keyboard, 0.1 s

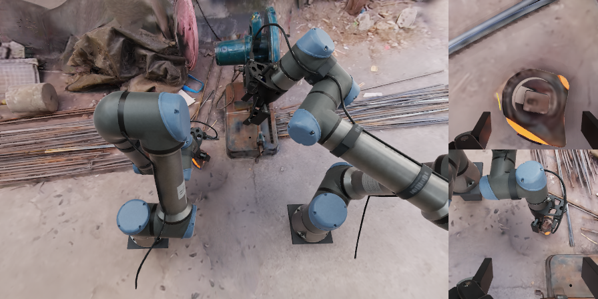R 68 670 479, -50 87 -1, -2 0 100, 87. L -127 1140 548, 11 97 24, 92 0 -40, 88. Camera 1200, 0 89 46, 100 -1 0

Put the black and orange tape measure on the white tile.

L> d1 f2 w1 e1
